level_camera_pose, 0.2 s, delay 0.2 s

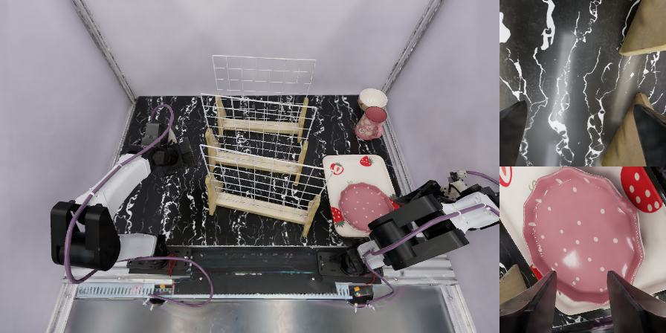R 465 732 289, -13 76 63, 68 53 -50, 40. L -241 756 444, 14 84 52, 95 -27 18, 88. Camera 854, -1 86 51, 100 1 0
R616683322487576563568553450040 L440689361514584552595473518088

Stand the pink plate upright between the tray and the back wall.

R615689314486574565555561442041
